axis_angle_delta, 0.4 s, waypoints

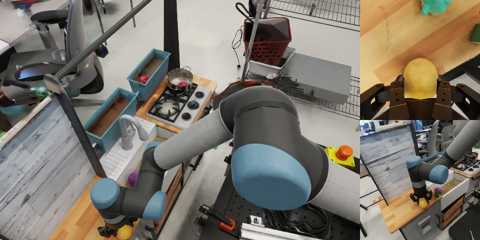R 641 362 32, -1 0 -100, -49 -87 1, 42. Camera 327 539 975, 30 -56 -77, -88 -47 0

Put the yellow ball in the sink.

position: 0.0 0.0 1.7; rotation: -0.90 -0.30 -0.31 0.1; gripper: 0.2
